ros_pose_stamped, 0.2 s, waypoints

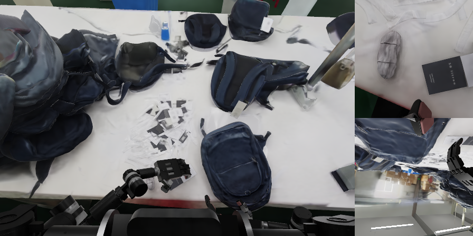R 226 -287 176, 41 39 -82, 42 72 55, 112, tips -37 85 166, 51 207 225, 47 234 200, 47 253 168. L 335 49 63, -63 -46 -63, -76 21 61, 113, tips -32 -92 164, 47 -211 206, 45 -235 180, 35 -257 152. Camera 28 -8 1390, 49 1 -87, 1 -100 0
right_pose: {position: {x: 0.2259, y: -0.2868, z: 0.1765}, orientation: {x: 0.271, y: 0.916, z: 0.256, w: 0.151}}
right_gripper: {position: 0.1123}
right_thumb: {thumb_x: -0.0368, thumb_y: 0.0853, thumb_z: 0.1655}
right_index: {index_x: 0.0510, index_y: 0.2068, index_z: 0.2246}
right_middle: {middle_x: 0.0473, middle_y: 0.2341, middle_z: 0.2000}
right_ring: {ring_x: 0.0466, ring_y: 0.2527, ring_z: 0.1679}
left_pose: {position: {x: 0.3348, y: 0.0492, z: 0.0628}, orientation: {x: 0.626, y: -0.649, z: -0.060, w: 0.428}}
left_gripper: {position: 0.1129}
left_thumb: {thumb_x: -0.0325, thumb_y: -0.0920, thumb_z: 0.1640}
left_index: {index_x: 0.0468, index_y: -0.2107, index_z: 0.2064}
left_middle: {middle_x: 0.0450, middle_y: -0.2354, middle_z: 0.1798}
left_ring: {ring_x: 0.0345, ring_y: -0.2574, ring_z: 0.1522}

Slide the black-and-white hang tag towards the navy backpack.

right_thumb: {thumb_x: -0.0371, thumb_y: 0.0852, thumb_z: 0.1655}
right_index: {index_x: 0.0504, index_y: 0.2069, index_z: 0.2247}
right_middle: {middle_x: 0.0471, middle_y: 0.2341, middle_z: 0.2001}
right_ring: {ring_x: 0.0457, ring_y: 0.2529, ring_z: 0.1681}
left_pose: {position: {x: 0.2851, y: 0.0285, z: 0.0628}, orientation: {x: 0.656, y: -0.618, z: -0.042, w: 0.431}}
left_gripper: {position: 0.1121}
left_thumb: {thumb_x: -0.0323, thumb_y: -0.0920, thumb_z: 0.1641}
left_index: {index_x: 0.0474, index_y: -0.2115, index_z: 0.2070}
left_middle: {middle_x: 0.0445, middle_y: -0.2366, middle_z: 0.1808}
left_ring: {ring_x: 0.0327, ring_y: -0.2581, ring_z: 0.1531}
